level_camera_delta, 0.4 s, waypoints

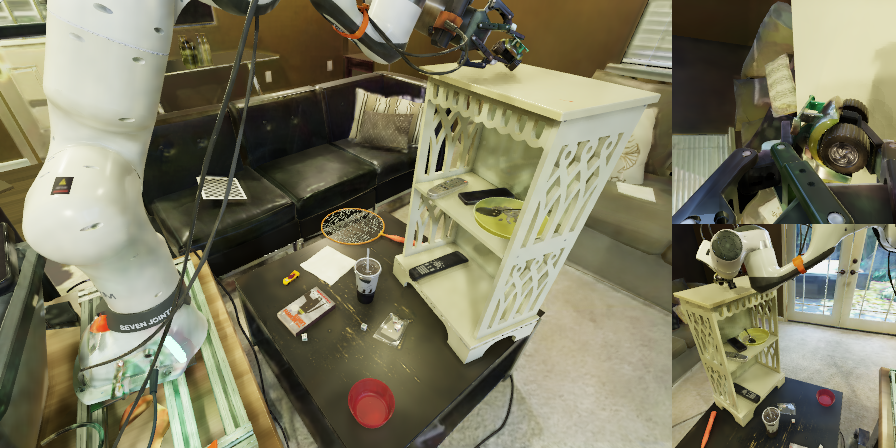R 385 118 812, 92 36 -17, -38 92 -10, 45. Camera 912, -1 59 81, 100 2 0

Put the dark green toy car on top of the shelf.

R501500500500500500511
